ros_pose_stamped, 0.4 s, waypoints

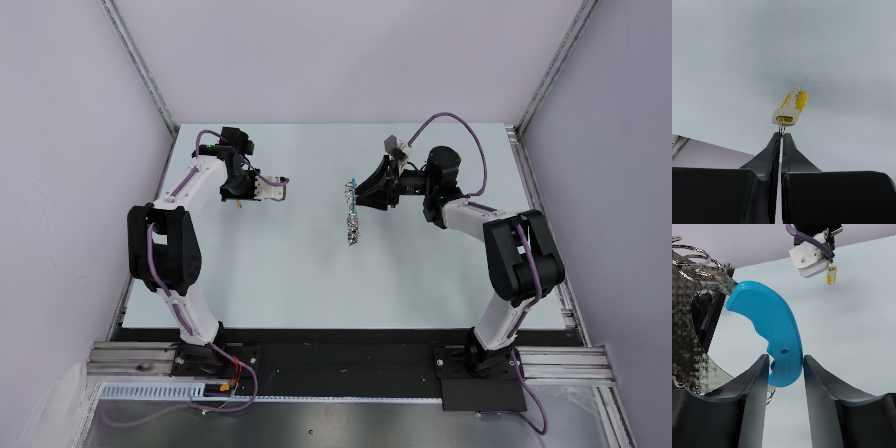R 333 -27 218, -1 100 -1, 98 1 -20, 28. L 407 291 116, 31 -5 -95, -95 5 -31, 2. Camera -192 11 952, 52 2 -85, 1 -100 -1
right_pose: {position: {x: 0.3333, y: -0.0265, z: 0.2180}, orientation: {x: -0.549, y: -0.450, z: -0.442, w: 0.548}}
right_gripper: {position: 0.0275}
left_pose: {position: {x: 0.4070, y: 0.2908, z: 0.1159}, orientation: {x: -0.678, y: 0.717, z: -0.127, w: 0.097}}
left_gripper: {position: 0.0018}

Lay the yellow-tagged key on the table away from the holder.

right_pose: {position: {x: 0.3233, y: -0.0256, z: 0.2158}, orientation: {x: -0.546, y: -0.453, z: -0.452, w: 0.541}}
right_gripper: {position: 0.0000}
left_pose: {position: {x: 0.4071, y: 0.3060, z: 0.0985}, orientation: {x: -0.704, y: 0.699, z: -0.086, w: 0.086}}
left_gripper: {position: 0.0000}
